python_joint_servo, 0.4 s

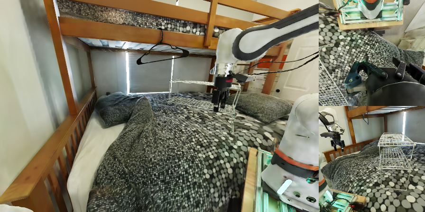R joints 0 -42 2 -157 3 111 4, 298 20 294, -8 4 -100, 9 100 3, 87. Camera 169 634 509, 60 -72 -35, -76 -65 3
arm.servo_j([-0.004, -0.741, 0.036, -2.744, 0.061, 1.937, 0.070])
arm.gripper.move(0.087)

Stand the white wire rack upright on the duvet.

arm.servo_j([-0.208, -0.324, 0.239, -2.565, -0.464, 2.161, 0.308])
arm.gripper.move(0.088)
